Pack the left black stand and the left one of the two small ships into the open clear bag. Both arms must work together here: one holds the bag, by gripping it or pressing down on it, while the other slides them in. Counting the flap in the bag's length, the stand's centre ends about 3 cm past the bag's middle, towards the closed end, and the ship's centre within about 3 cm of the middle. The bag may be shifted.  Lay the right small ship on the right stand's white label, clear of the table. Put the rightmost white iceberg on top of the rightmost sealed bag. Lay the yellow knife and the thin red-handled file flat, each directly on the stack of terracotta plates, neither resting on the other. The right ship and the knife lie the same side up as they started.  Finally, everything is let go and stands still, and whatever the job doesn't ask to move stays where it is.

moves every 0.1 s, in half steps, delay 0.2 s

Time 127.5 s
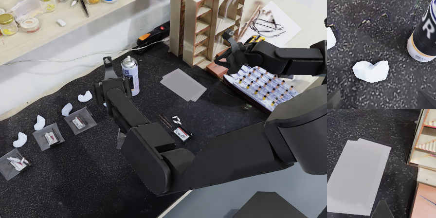C549 R542701477431557544554500584000e650677464 L453711448485576563597499524067e494673348

L495512514
L497512516
L499514516
L497514514
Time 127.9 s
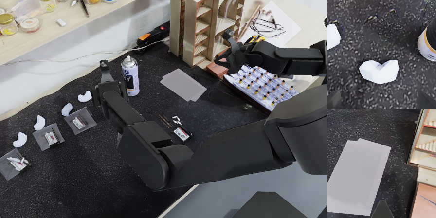C549 R542701477431557544554500584000e650677464 L450714449485576563597499524067e493671350

L497510512
L499504508
L501500508
L503498508
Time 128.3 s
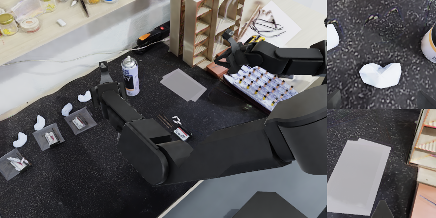C549 R542701477431557544554500584000e650677464 L449716450485577563597499524067e492670352

L503498508
L503498508
L503498508
hold
hold
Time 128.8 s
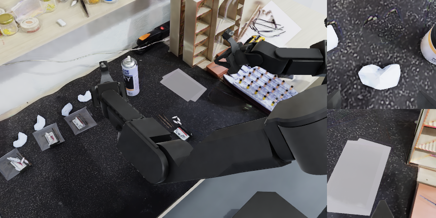C549 R542701477431557544554500584000e650677464 L449716451486577563597499523067e492669352

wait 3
L495512512
L490524523500496500500
L487532529498492498500
L490536527498494498500
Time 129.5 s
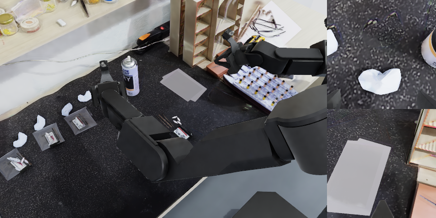C549 R542701477431557544554500584000e650677464 L448717454485576563597500524067e492668356

L486538523496492498500
L484536517496492498500
L491528509496494498500
L499528492494496497500
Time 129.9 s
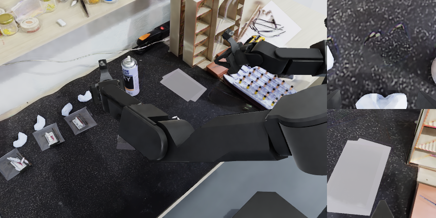C549 R542701477431557544554500584000e650677464 L446722461482575564596500527067e492663365

L503526484
L508526483
L507524485
L508528483
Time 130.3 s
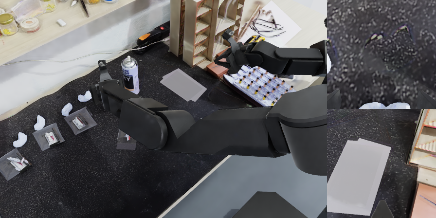C549 R542701477431557544554500584000e650677464 L446724461481576562596500529067e492661369

L507524485
L505522484
L508526483
L505522484
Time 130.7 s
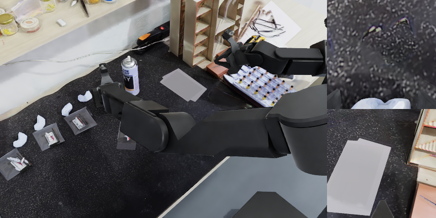C549 R542701477431557544554500584000e650677464 L447727460482576562596500529067e493662368

L503514488
L501508492
L501508492
L501508492
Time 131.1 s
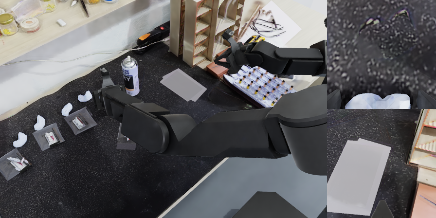C549 R542701477431557544554500584000e650677464 L447729459482576562596500529067e493663368

L499508490
L501508492
L502504496
hold
L498498500
L496500498
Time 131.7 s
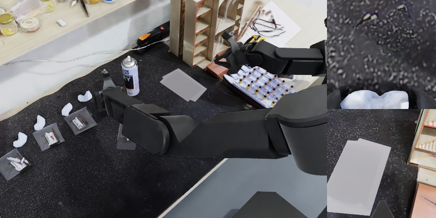C549 R542701477431557544554500584000e650677464 L448730459482576562596499529067e494664368

L496500496
L496500496
L496500496
hold
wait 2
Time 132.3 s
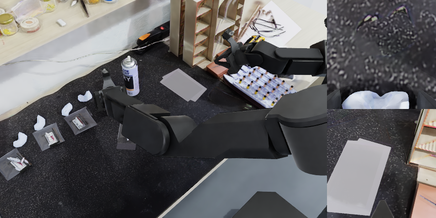C549 R542701477431557544554500584000e650677464 L448730458482576562596500529067e494664367

hold
L500500500502500500495
L500500500500500500495
L500500500500500500493
L500498502500500500493
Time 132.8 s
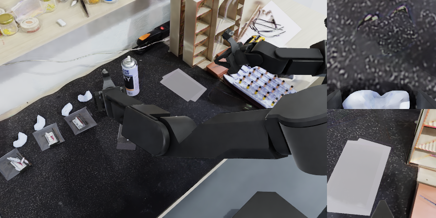C549 R542701477431557544554500584000e650677464 L448730458482576562596500529063e494664367

L500498502500500500493
L500498502502500500493
L500498502500500500493
L500500500500500500493
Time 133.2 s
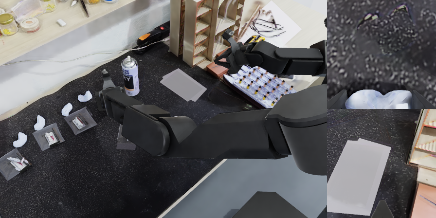C549 R542701477431557544554500584000e650677464 L448730458482576562596500529055e494664367

L500498502500500500495
L500500500500500500506
L500468496
L501438490
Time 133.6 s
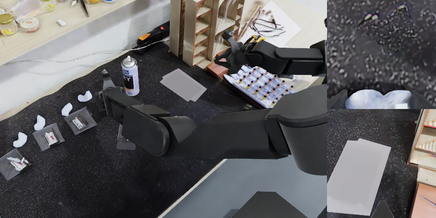C549 R542701477431557544554500584000e650677464 L448730458482576562596500529055e494665365

L476424474508490503500
L451430459508482503500
L444456455506478503500
L440482454502476502500
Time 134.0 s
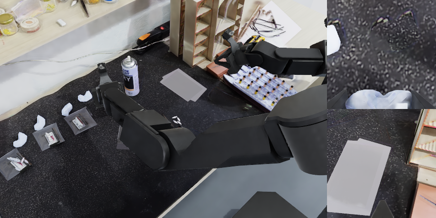C549 R542701477431557544554500584000e650677464 L444719452478577560594500535055e493668358

L448498455500478498500
L469504469500486498500
L463508463500484498500
L457510460500480498500
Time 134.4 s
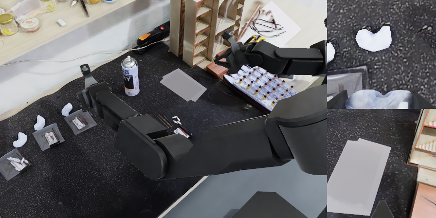C549 R542701477431557544554500584000e650677464 L434715446469576557588501547055e492668354

L454514456498480496500
L462514458496484496500
L474520474498490498500
L483524484500494498500
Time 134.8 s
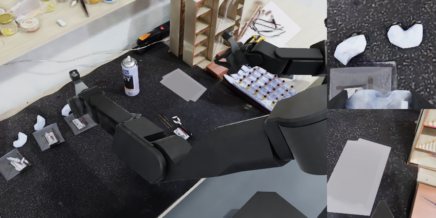C549 R542701477431557544554500584000e650677464 L426717438463577552582500558055e491668352

L487528487498494498500
L489520493
L492510501500496498500
L496508504
